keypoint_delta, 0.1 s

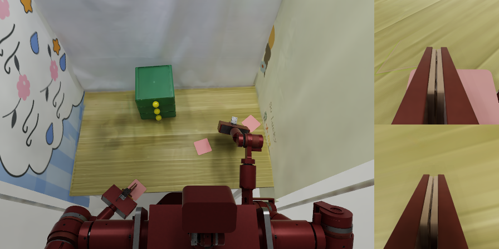R 242 1257 544, 3 80 60, 98 10 -18, 0. L -235 1267 222, 51 46 73, 79 9 -61, 0. Camera 1313, 1 92 40, 100 -1 0

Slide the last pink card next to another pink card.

R507492507515495508515495504 L500500500
